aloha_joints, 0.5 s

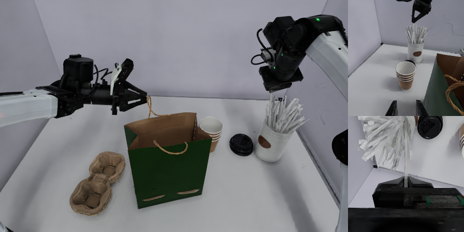R joints 19 117 136 -87 17 7, 435 -298 294, 44 -15 -88, -10 97 -22, 5. L joints -22 95 70 7 52 15, 375 102 289, 23 -95 -21, -97 -24 0, 21. Camera -149 14 676, 75 -1 -66, 2 -100 3
[-0.383, 1.663, 1.215, 0.117, 0.913, 0.258, 0.23, 0.329, 2.036, 2.381, -1.512, 0.294, 0.128, 0.05]

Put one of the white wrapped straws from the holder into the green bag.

[-0.383, 1.663, 1.215, 0.117, 0.913, 0.258, 0.24, 0.415, 1.901, 2.466, -1.606, 0.376, 0.207, 0.03]
